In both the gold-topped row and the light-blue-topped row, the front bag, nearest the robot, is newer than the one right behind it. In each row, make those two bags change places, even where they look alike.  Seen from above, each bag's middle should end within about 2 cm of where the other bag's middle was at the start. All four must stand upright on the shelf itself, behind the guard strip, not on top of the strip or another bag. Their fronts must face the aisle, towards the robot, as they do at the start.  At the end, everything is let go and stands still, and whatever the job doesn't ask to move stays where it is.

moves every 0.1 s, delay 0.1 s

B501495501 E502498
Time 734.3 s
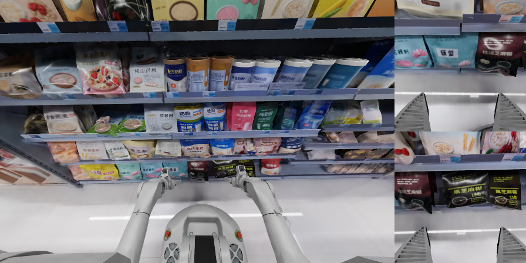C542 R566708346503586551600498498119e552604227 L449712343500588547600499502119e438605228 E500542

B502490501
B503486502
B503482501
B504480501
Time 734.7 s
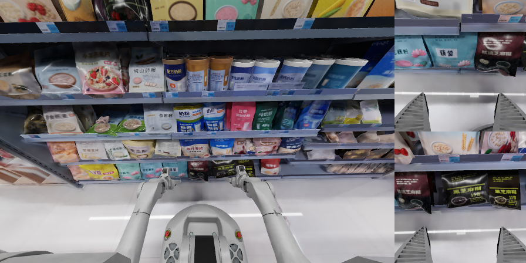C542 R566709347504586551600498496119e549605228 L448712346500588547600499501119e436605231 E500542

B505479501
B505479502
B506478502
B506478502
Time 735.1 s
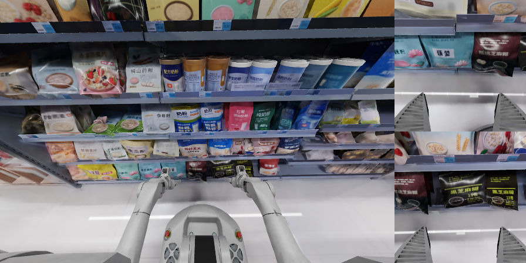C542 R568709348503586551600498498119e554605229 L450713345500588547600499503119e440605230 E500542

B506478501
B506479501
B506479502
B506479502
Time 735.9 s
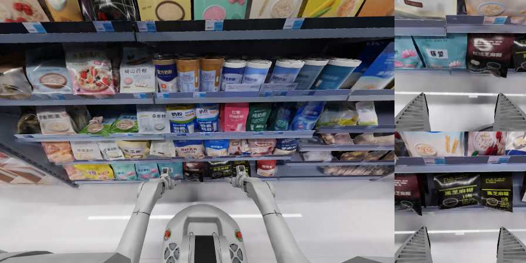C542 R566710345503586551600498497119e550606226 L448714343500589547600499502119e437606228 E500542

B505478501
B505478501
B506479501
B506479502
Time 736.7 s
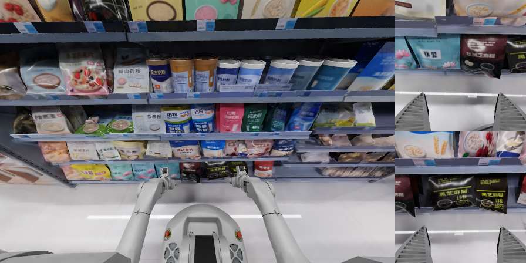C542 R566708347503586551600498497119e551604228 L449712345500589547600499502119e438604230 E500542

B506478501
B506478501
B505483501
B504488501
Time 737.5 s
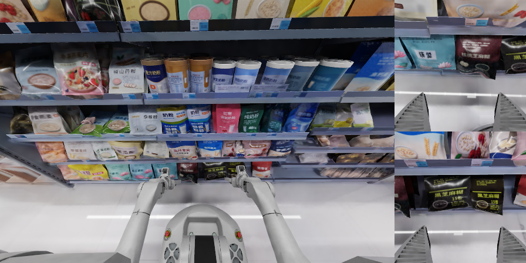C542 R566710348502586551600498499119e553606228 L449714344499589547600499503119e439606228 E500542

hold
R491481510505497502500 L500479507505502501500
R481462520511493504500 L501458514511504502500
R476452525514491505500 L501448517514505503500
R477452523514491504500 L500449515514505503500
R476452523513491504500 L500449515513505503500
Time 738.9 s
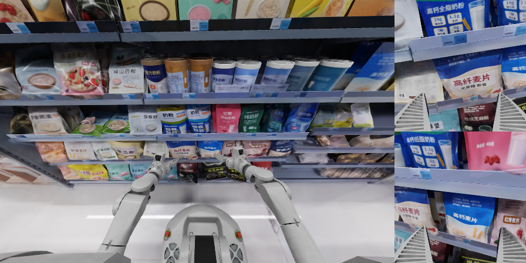C542 R540659374468549581594507533119e563606221 L450658363504554584599511488119e430599209 E500542

R478449526515492504500 L501446517514505503500
R476450525514491505500 L501446517514505503500
R475450525514491505500 L501445517514505503500
R476448526514491505500 L501445516514505503500
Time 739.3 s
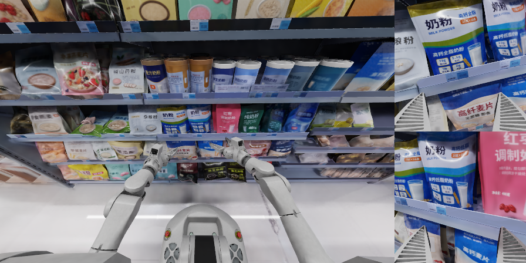C542 R532640384456531584589505545119e566607226 L450637370509537592597517484119e426598208 E500542

R476448525514491505500 L501445516514505503500
R476448525514492504500 L502445517514505503500
R476448525514492504500 L503443518514505503500
R483463518510494504500 L502464511509503502500
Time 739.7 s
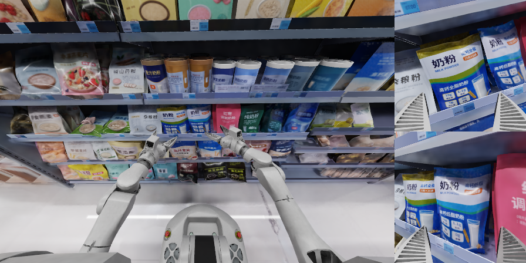C542 R522621393445512582583501556119e567608236 L450617376514520597595524482119e422597209 E500542

R491478510506497502500 L501485504504501500500
R494488505503498501500 L501496501
R494489504503498501500 L500498501
R494490504503498501500 L500498501
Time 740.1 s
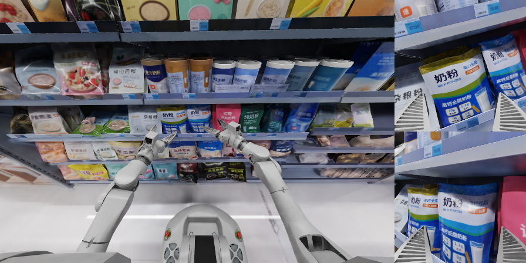C542 R519613397441505580581499559119e566608242 L451611378515515598595526481119e421597210 E500542

R494490503502498501500 L500498500
R495491502
R496492502502499501500
R495493502
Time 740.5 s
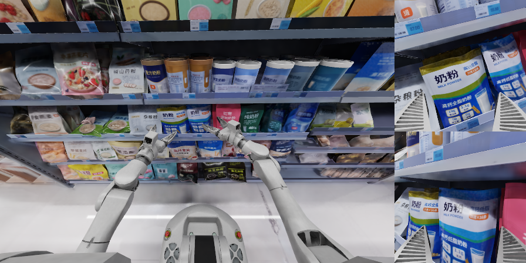C542 R518611399440503580580498560119e566607244 L451610378515515598595525482119e421597210 E500542

R495493502502499501500
R496493501
R496494501501499501500
R496494501
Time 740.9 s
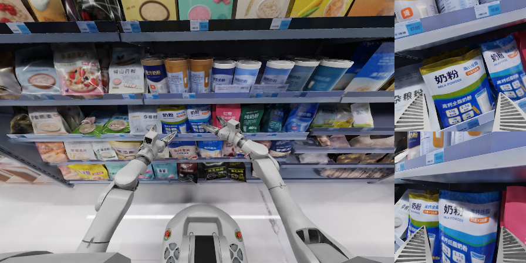C542 R517609399439501579579497561119e566607245 L451610378515514598595525482119e421597210 E500542

R496494501501499501500
R496495501
R496495501501499501500
R497495501
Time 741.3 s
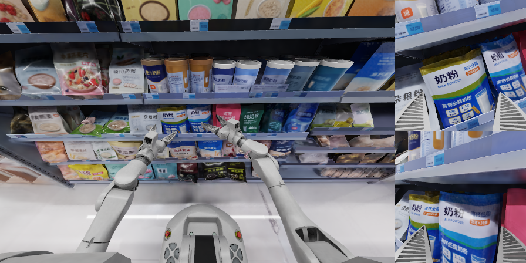C542 R517608400439501579579497561119e566607246 L451610378515514598595525482119e421597210 E500542

R497494501502499501500
R496494500
R496495500
R496495501501499501500
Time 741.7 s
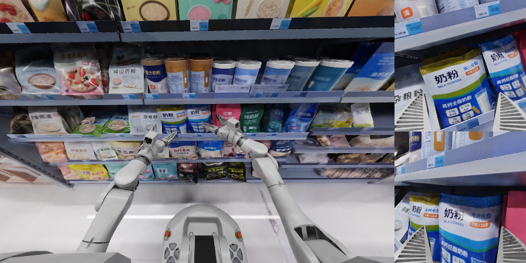C542 R516607400438499579579497562119e566607247 L451610378515514598595525482119e421597210 E500542

R497494501
R497494501
R496494500501498501500
R496495500
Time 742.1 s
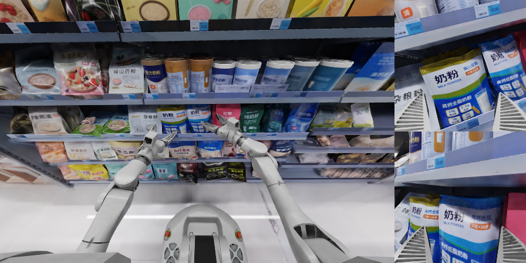C542 R516606401438498578578497562119e566607248 L451610378515514598595525482119e421597210 E500542

R498497500
R499497500
R499497500
R499497500
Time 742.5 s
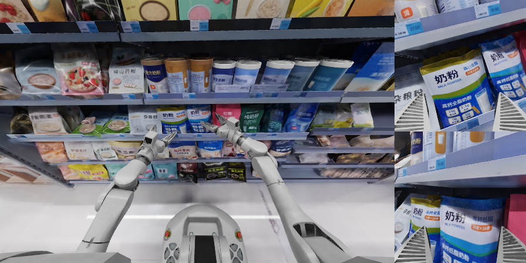C542 R515606401437498578578497563119e566607248 L451610378515514598595525482119e421597210 E500542

hold
hold
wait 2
R491487508500501499492
R482474517500501498492
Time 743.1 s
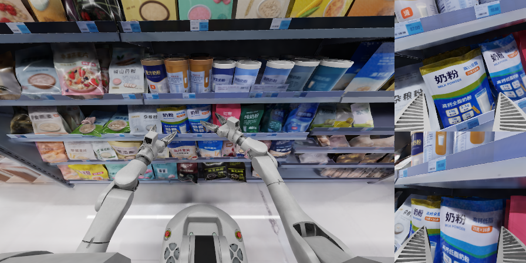C542 R515605401437498577577497563117e565607250 L451610378515514598595525482119e421597210 E500542

R479466522500501497487
R480465523500501496491
R481468524500500497489
R483471524500500497494
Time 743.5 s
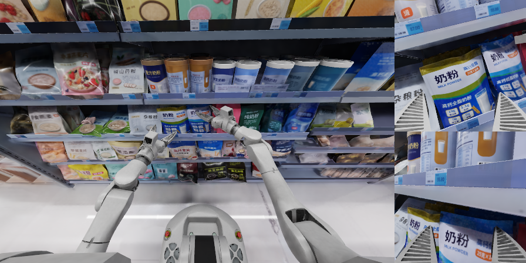C542 R506593409437500577577494563099e563605257 L451610378515514598595525482119e421597210 E500542

R489482522500501498496
R494492518
R496499515
R497499513
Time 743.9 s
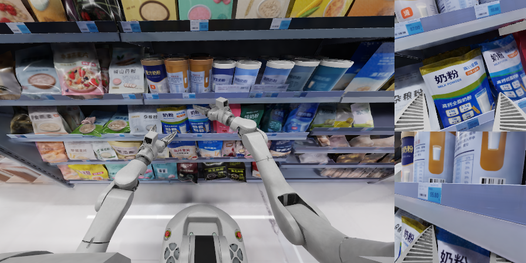C542 R501587416437501577577493563094e561603265 L451610378515514598595525482119e421597210 E500542

R498499512
R498499511
R498499511
R498500510
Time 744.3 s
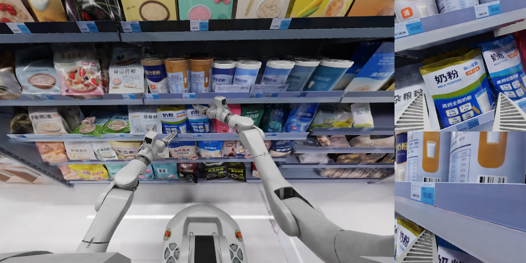C542 R500587420437501577577494563094e560601269 L451610378515514598595525482119e421597210 E500542

R499500509
R499500508
R499501507
R500500500500500500500 B500500500
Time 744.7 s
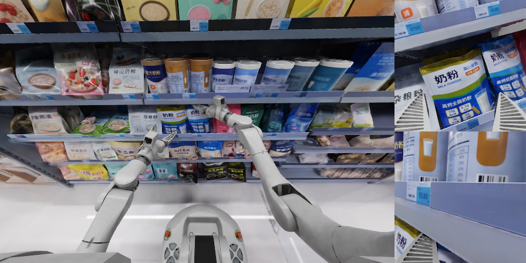C542 R499587422437501577577493563094e559600271 L451610378515514598595525482119e421597210 E500542

R500500500
R503500498
R503500497
R502500498
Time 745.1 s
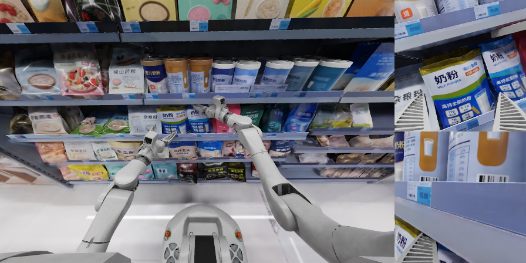C542 R499587422436501577577493564094e559600271 L451610378515514598595525482119e421597210 E500542

R502500501
R503500501
R503500501
R505501502503502504500
R508503503505503507500
R506504502504503505500
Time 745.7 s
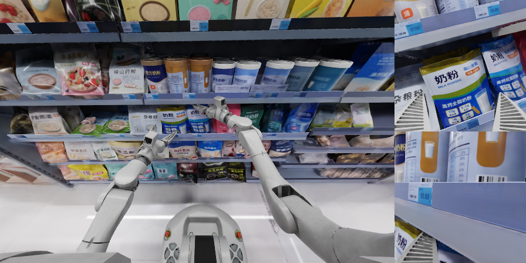C542 R500586422437497578578494563093e559601270 L451610378515514598595525482119e421597210 E500542

R502505504
R501504507500500501500
R501503508
R501499507501500501500
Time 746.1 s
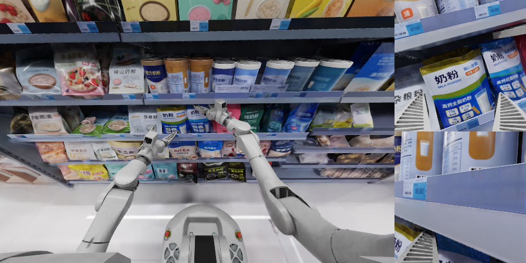C542 R501588423439494579579495561093e557601270 L451610378515514598595525482119e421597210 E500542

R500500506
R500502505
R500502505499500500500
R500501504
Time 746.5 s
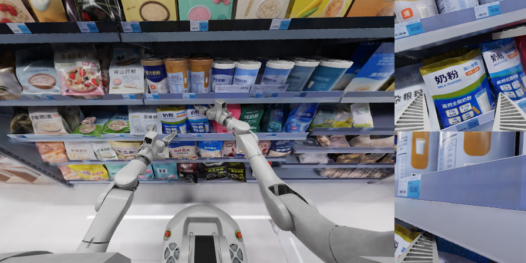C542 R501588425439493579579495561093e557600272 L451610378515514598595525482119e421597210 E500542

R500503503
R500505502498500500500
R500504501
R499503501
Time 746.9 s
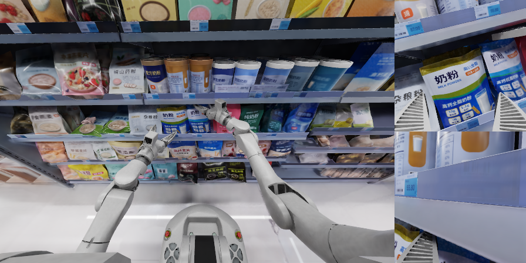C542 R501589426439494579579496561093e557600272 L451610378515514598595525482119e421597210 E500542

R500504501
R500504501499500499500
R500504501
R499505501
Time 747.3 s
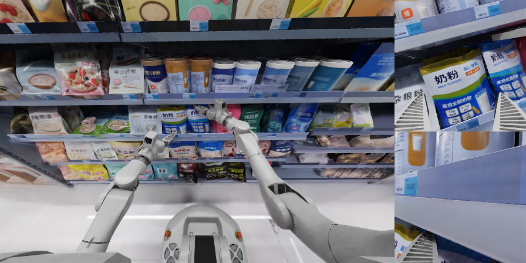C542 R501590426439494579579497561093e557600272 L451610378515514598595525482119e421597210 E500542

R499506501498500499500
R500506501
R500507501
R500508501
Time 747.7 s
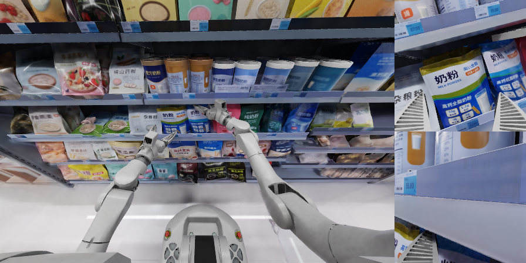C542 R501590426439495579579497561093e557600272 L451610378515514598595525482119e421597210 E500542

R500507501
R499507501
R499507501
R499506501
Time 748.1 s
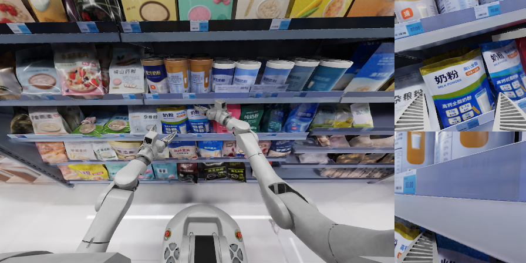C542 R501590426439495579579497561093e557600272 L451610378515514598595525482119e421597210 E500542

R499506501
R499506500
R499506500
R499506500
R499506500
R499508499498501499500
R500510498
R500510495499502497500
R500509492500503496500
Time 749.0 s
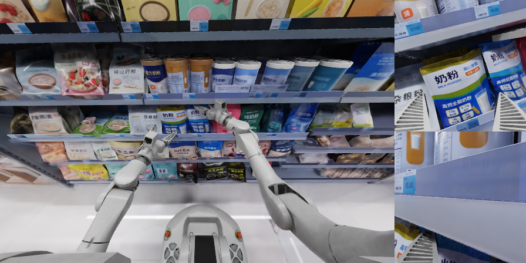C542 R502590426440496580580497560093e557600271 L451610378515514598595525482119e421597210 E500542

R501508488501504495490
R501507485501504494491
R500508483501505494500
R501508484501505494500
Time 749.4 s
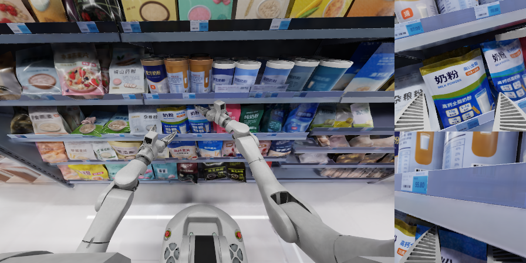C542 R503590421445496583583490555083e557603265 L451610378515514598595525482119e421597210 E500542

R501508484500504495493
R501508484500504495493
R501508484501505494500
R501508484501505494500
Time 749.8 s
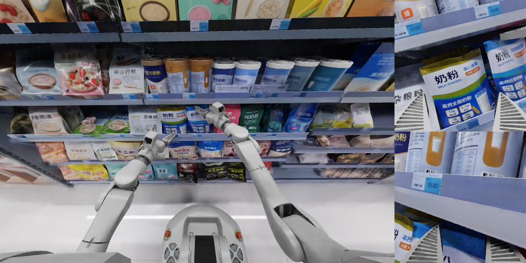C542 R504589416450497587586483549076e557605257 L451610378515514598595525482119e421597210 E500542

R502509484500504495493
R503509484500504495493
R503509485500505494500
R502510486500504495500
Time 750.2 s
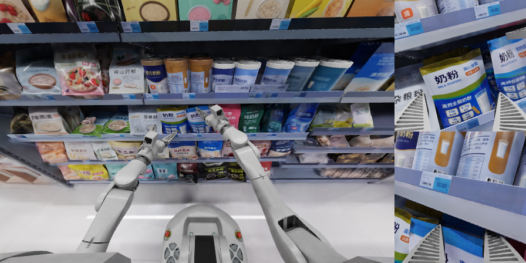C542 R505589410456498590587476542069e557607249 L451610378515514598595525482119e421597210 E500542

R503510486499505493495
R504511485498506491495
R504511485498506491500
R506512486496507489495
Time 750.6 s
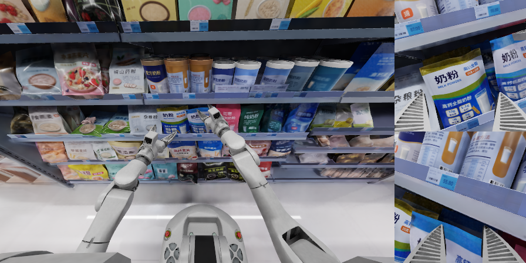C542 R507590405463501593588467535064e557607243 L451610378515514598595525482119e421597210 E500542

R506512486495508487495
R505511490495506490500
R506511491496506491500
R506510490496507490500
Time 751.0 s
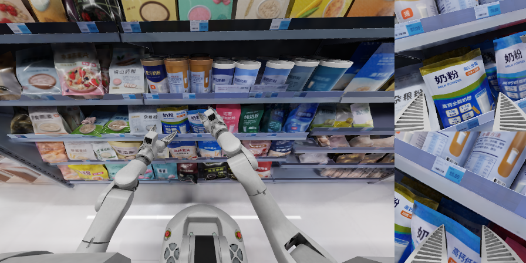C542 R509592400473510596585456529059e556607240 L451610378515514598595525482119e421597210 E500542

R505509490496506490500
R505507492496504488493
R504505493497501485493
R501502497498496483500
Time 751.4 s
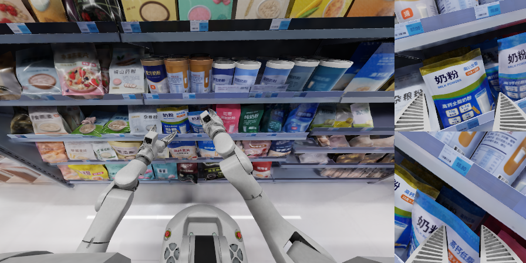C542 R510595396482518597579444525054e558607241 L451610378515514598595525482119e421597210 E500542

R500499500498493483500
R501498502497490487500
R502498502495487490500
R503500502493485493500
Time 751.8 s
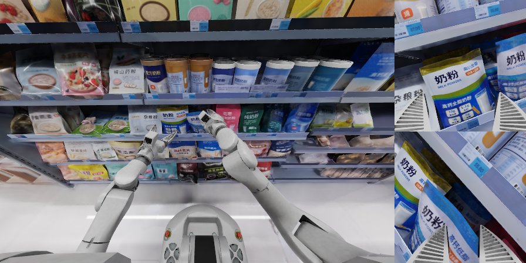C542 R510595395474526593563431537052e569606251 L451610378515514598595525482119e421597210 E500542

R502501501492485495500
R499501499491484495495
R498502499490484495495
R499504500490484496494
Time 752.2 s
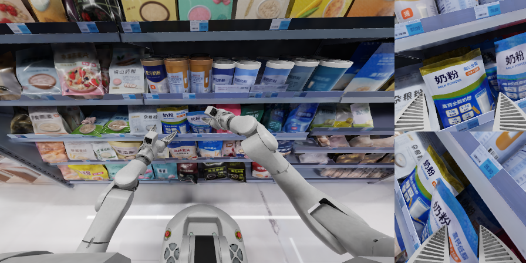C542 R510595395458539582548433557049e582601262 L451610378515514598595525482119e421597210 E500542

R499506500489485496500
R499507499488485496494
R500506499488485496495
R501508499487486496492
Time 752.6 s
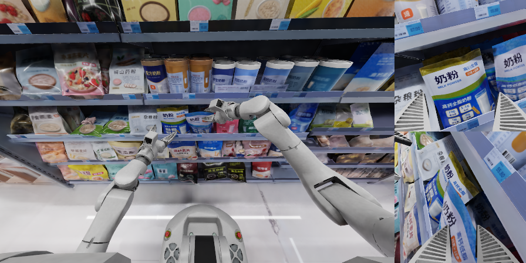C542 R509597394444553563530442576042e589594275 L451610378515514598595525482119e421597210 E500542

R501501503489487496500
R500498503493491497484
R501497503497495498487e512482515
R499500499498497499495e515485508
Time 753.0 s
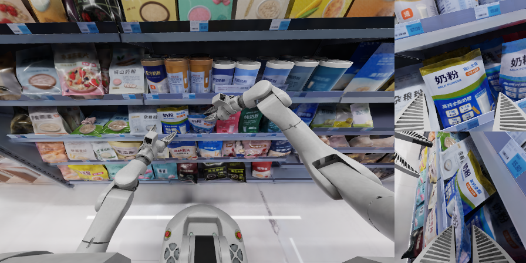C542 R508600393438564545515453587024e592585286 L451610378515514598595525482119e421597210 E500542

R503499502499498499500
R502499502
R500501499500499499479
R499502497500499499479e510492501
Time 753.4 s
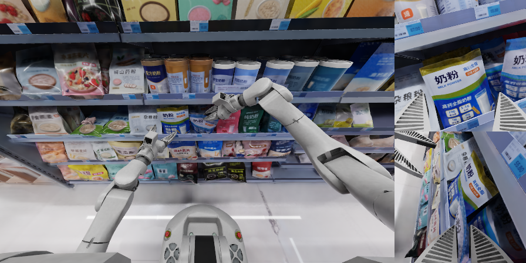C542 R509600393437565543513455588015e595581288 L451610378515514598595525482119e421597210 E500542

R498502497500499500490e512491501
R502501500500500500493
R501501499500500500493
R499502498500500499493
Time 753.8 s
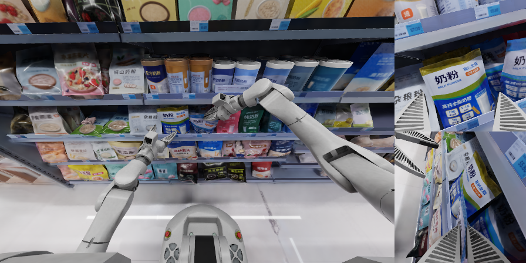C542 R509600392437565542512455588008e598579288 L451610378515514598595525482119e421597210 E500542

R498502498
R499502498e507496500
R500502498e508495499
R502502499
